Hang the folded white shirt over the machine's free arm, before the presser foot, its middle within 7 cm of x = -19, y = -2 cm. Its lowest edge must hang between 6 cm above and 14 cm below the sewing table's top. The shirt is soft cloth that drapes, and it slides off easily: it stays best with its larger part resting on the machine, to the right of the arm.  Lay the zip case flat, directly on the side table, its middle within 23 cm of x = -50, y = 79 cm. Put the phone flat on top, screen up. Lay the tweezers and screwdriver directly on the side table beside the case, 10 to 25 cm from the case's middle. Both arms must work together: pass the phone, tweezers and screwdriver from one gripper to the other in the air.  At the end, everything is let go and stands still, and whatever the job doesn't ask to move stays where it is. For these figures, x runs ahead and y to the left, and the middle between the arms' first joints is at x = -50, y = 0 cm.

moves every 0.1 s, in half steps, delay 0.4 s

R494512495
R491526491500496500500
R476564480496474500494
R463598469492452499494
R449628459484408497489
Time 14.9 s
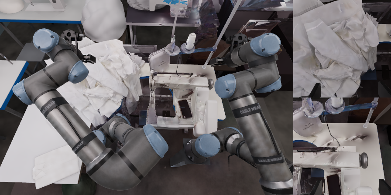C561 R603654381501588548600501497088 L422653386501587549600501497087

R457610464486414497489
R451622460480382494492
R450626457479358488492
R448634453477332482493
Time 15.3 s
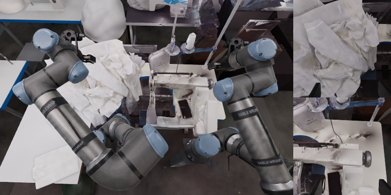C561 R600662378495589545600501510085 L422653386501587549600501497087

R448638451478312476493
R448638449480298472493
R448642449487286467490
R448646447491276463492
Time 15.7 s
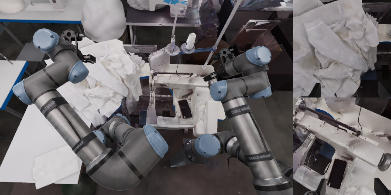C561 R594677373479593531582500557077 L422653386501587549600501497087

R444656447500268460491
R445662445507264461492
R441682443515266463489
R437696442521272466491
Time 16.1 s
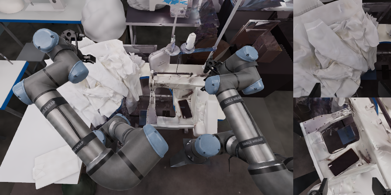C561 R588691369476597508525499597070 L422653386501587549600501497087

R436710448520318476488
R440716455518364483491
R447712463511416491494
R454708472507454495500
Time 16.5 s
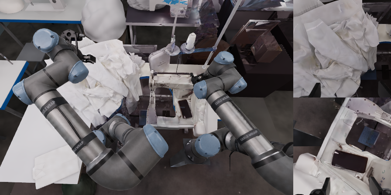C561 R581714361493600495430498571061 L422653386501587549600501497087

R464684479502476498500
R473664486502490498500
R481626490
R489594493
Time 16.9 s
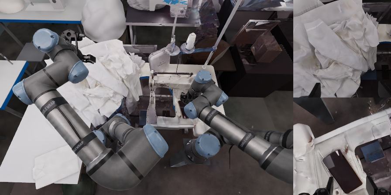C561 R574736358499600499407500535052 L422653386501587549600501497087

R492560495
R496534498
R498518500
R500508500
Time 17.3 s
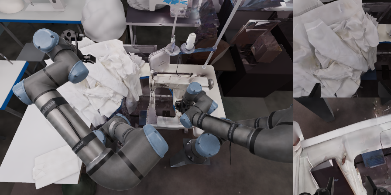C561 R571755356500600500405500531053 L422653386501587549600501497087

hold
hold
hold
hold
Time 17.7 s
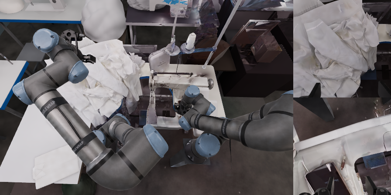C561 R571759356500600500405500531053 L422653386501587549600501497087

R497522486500514500484
R496544472500530500484
R495568463500540500473
R496586459500544500473
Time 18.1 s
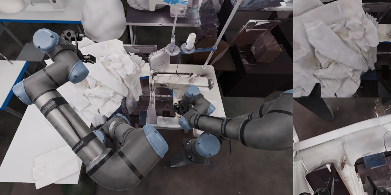C561 R571759356500600500405500532053 L422653386501587549600501497087

R499592468500534500480
R500592478500524500489
R501576486500514500494
R501562492500506500500
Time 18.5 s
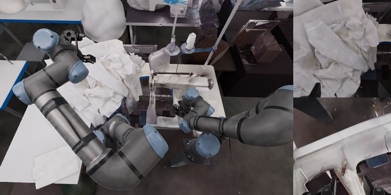C561 R570767352500600500410500545034 L422653386501587549600501497087

R500544496
R500530498
R500520500
R500512500
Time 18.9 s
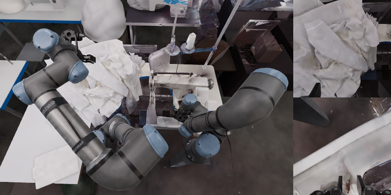C561 R570776350500600500414500551026 L422653386501587549600501497087

R500508500
R500504500
hold
hold
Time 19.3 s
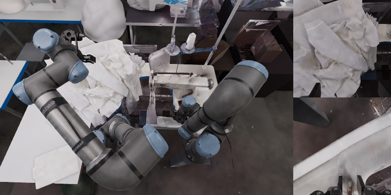C561 R570779350500600500414500551026 L422653386501587549600501497087

R500500500500500500474
R498500500500500500474
R498500500500500500474
hold
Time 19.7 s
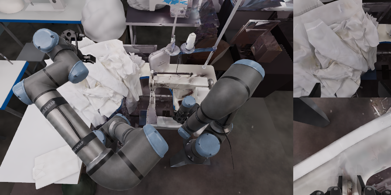C561 R570780350500600500414500551026 L422653386501587549600501497087

R500486500500500500482
R500472500500500500493
R498432500500500502493 L506512497
R496398502500500502493 L513524493498498500500
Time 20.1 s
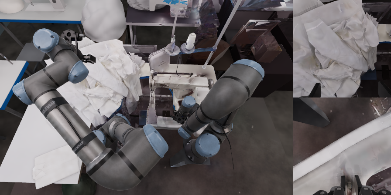C561 R570780350500600500414500551008 L422653386501587549600501497087

R475366508 L533558485484480499490
R457342512500498500493 L550590474472464500490
R416338523504476498493 L565616466449432491482
R383340532506454497493 L576634460429406486482
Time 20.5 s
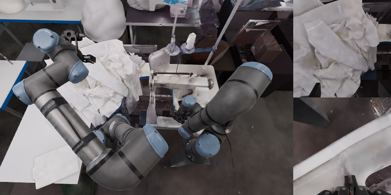C561 R570773350500600500414500551008 L422654386501588548600501497087

R348352541514412495493 L578636459418388473482
R323366547520378496493 L578632459411376464485
R307388547526348498493 L580626459412370452484
R299406547530328503493 L580622461413368440486
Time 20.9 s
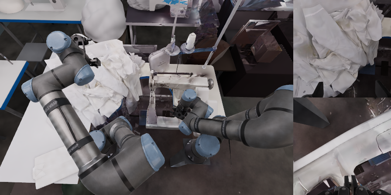C561 R561755353501600501410500544008 L429667382496595531598498521074

R293428544531316509493 L582622461424368427484
R292442542531310513493 L586622463433366416486
R282456541528310519493 L595638464450372411480
R274464538524308522493 L606652463462376408482
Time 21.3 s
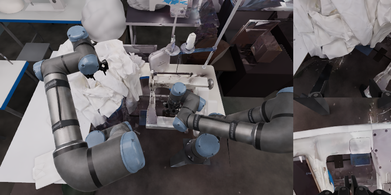C561 R539741359498599511401499487008 L439683378509599495573497568060

R272474538520328524493 L613660470476406430484
R274480538514344523493 L617660474486434451486
R294484534510378521493 L606644481492460471493
R323488531507412517493 L598626484497480486500
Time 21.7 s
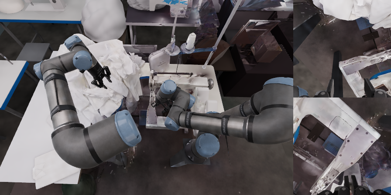C561 R518736363484598514430499429008 L448697373544589487532498595048

R367492525503446510493 L577596489499490492500
R402494518501470506493 L559572493
R439496511502484504493 L539546495
R463498507500492502493 L522528498
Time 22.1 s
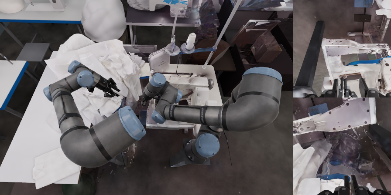C561 R490733367468595504486499401008 L463717370563577497505500600034

R482500502 L512514497
R490500501 L506508499
R496500502 L504504498
R498498500
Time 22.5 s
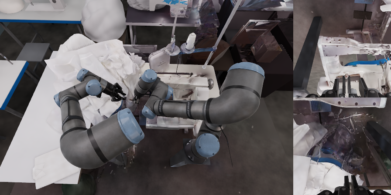C561 R481733369466594501496500400008 L468724370564577498504500600034

hold
hold
hold
hold
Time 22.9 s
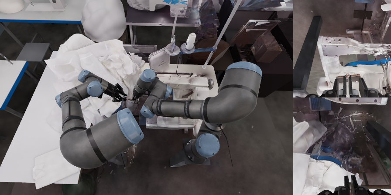C561 R480733369466594501496500400007 L469725369564576498504500600034

L510514501
L518530500
L526540498
L532544499
L528536498
L522528498
L514518499498500500465
L508512499498500500465
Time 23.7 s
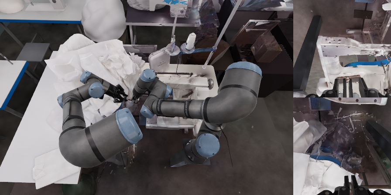C561 R480733369466594501496499400007 L472729369564576498504500600034

L504506500500500500465
hold
L500502500500500500477
L500500500500500500492
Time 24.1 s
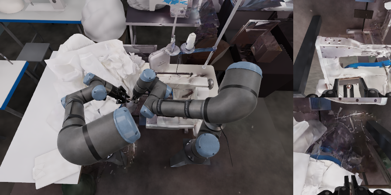C561 R480732369466594501496500400007 L474731369564576497504500600034

L500500500500500500492
L500500500500500500492
R498502500500500500519
R500502500500500500519
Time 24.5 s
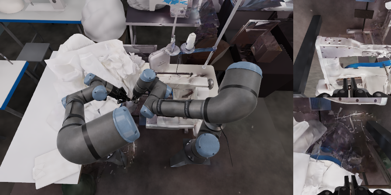C561 R480733369466594501496500400007 L474732369565576497504500600008

R500502500500500500519
R500502500500500500519
R514496499500500500516 L488492501
R526490498 L476486502
R565476496 L438468501
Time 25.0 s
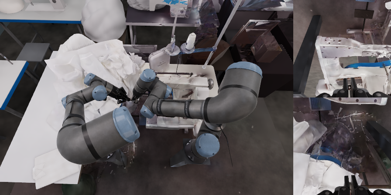C561 R480732369466594501496500400011 L474732369565576497504500600008

R601462493 L404452500
R646466481500514496500 L357450487
R682474468501530494500 L317452476500496500492
R708490458497566486506 L285472457500488500492
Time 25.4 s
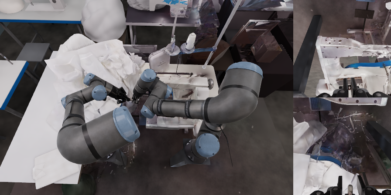C561 R482732369466594501496500400026 L472731369565576497504501600008

R727504452494600479506 L262490441500480500492
R729522456488630473509 L249506430500468500492
R728536464485650471509 L242518421500460498492
R718556483478660472509 L238524417502448498492
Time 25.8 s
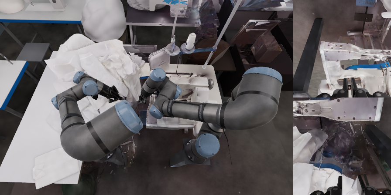C561 R503728366469595505484499401026 L451726367565576498502501600008

R711572500474666474506 L236528415502438496492
R701594526472660479508 L237532413502428496492
R691612543469654483506 L235536410502420496492
R672624553475624490507 L237542407502412498492
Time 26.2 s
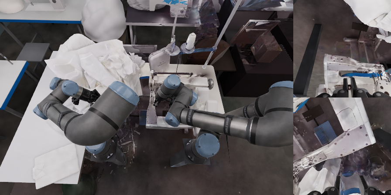C561 R527731362483598511438499421034 L424727360564576507489501599008

R654630558478596494506 L237546403502408498492
R616628546486562497500 L240552397502402498492
R585626534492538499500 L240556393502400496492
R554606521496520500500 L243562387504398496492
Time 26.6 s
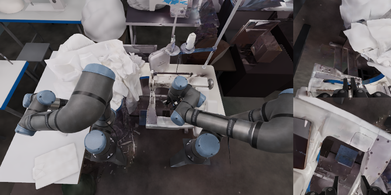C561 R553745366499600505402500482041 L388731349559575529455501589008

R531584511498510500500 L245566383504396496492
R516556505 L250572378504398498492
R508534501 L252576374504398498492
R504518500 L256582370504402500492
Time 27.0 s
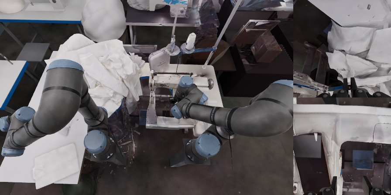C561 R564758371500600500400500502044 L361737339546574549426501568008

R502508500 L261584367504406500492
L263588365504414500492
L265590363504418500492
L267592361504428500492
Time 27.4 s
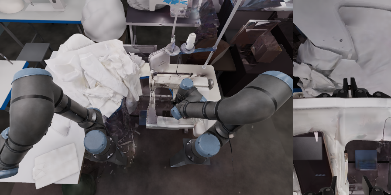C561 R566764372500600500400500504044 L331746325521573565405501531008

L269592361504436500492
L271594363504448500492
L275594364504458502492
L294604380502470502492
